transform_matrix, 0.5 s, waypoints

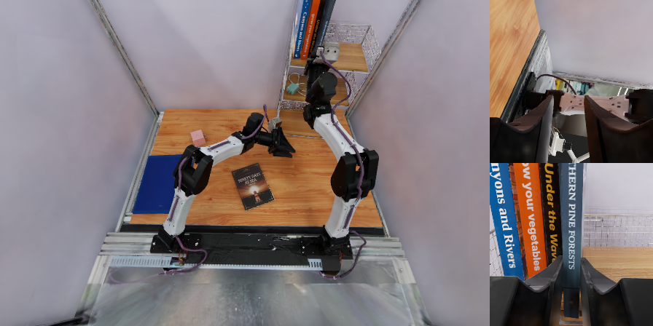R 596 -236 463, 87 -11 47, -13 -99 1, 13. L 338 -164 195, -13 -97 -20, -1 -20 98, 27. Camera -114 11 864, 51 2 -86, 2 -100 -1
right matrix: -0.467 -0.129 0.875 0.596 0.069 -0.992 -0.110 -0.236 0.882 0.009 0.472 0.463; gripper: 0.013
left matrix: 0.991 -0.012 -0.130 0.338 -0.129 -0.199 -0.971 -0.164 -0.014 0.980 -0.199 0.195; gripper: 0.027

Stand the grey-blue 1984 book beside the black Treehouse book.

right matrix: -0.476 -0.132 0.870 0.595 0.067 -0.991 -0.114 -0.236 0.877 0.004 0.480 0.464; gripper: 0.028
